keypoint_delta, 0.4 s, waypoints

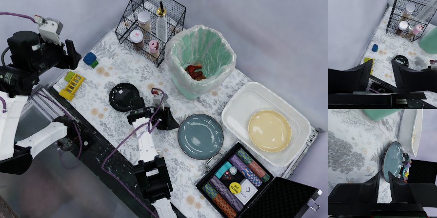R 50 910 155, 81 54 22, 58 -77 -24, 26. L -342 663 377, 25 57 78, 96 -1 -29, 59. Camera 963, 0 97 24, 100 0 0

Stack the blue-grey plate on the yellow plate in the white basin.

R524526488499502498503494497 L500500500504500499496500501
